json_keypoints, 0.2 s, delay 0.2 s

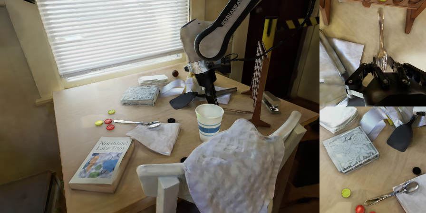R 551 67 19, -28 -17 -95, -51 86 0, 44. Camera 171 734 439, 64 -60 -48, -71 -70 -8
{"arm": {"points": [583.9, 87.5, 132.4, 567.3, 40.0, 18.8, 534.5, 95.0, 18.7]}}

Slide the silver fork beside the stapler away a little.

{"arm": {"points": [582.5, 89.9, 139.5, 555.8, 61.3, 25.6, 545.1, 79.1, 25.5]}}
